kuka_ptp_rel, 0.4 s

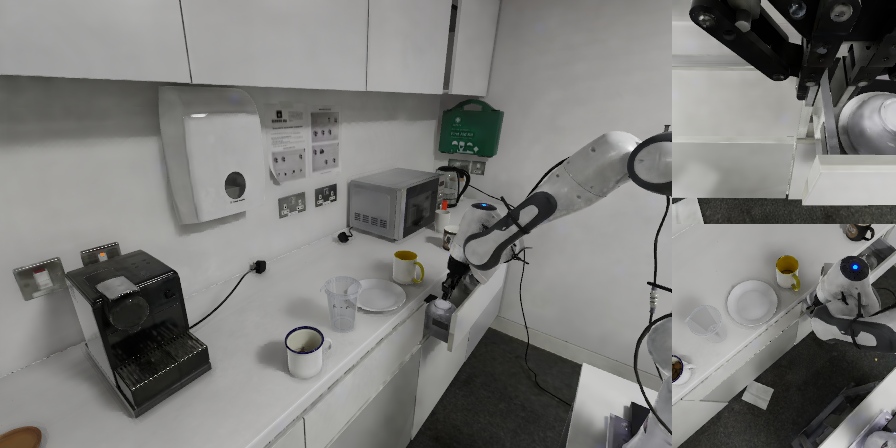R joints -44 14 25 -132 -6 157 -14, 551 -181 -7, 21 -2 -98, -1 -100 2, 18. Camera 228 773 601, 61 -71 -35, -76 -65 0

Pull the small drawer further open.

PTP_REL {A1 -2.10, A2 3.05, A3 -2.02, A4 4.98, A5 -0.36, A6 -3.53, A7 -4.25}
GRIP(18.4)
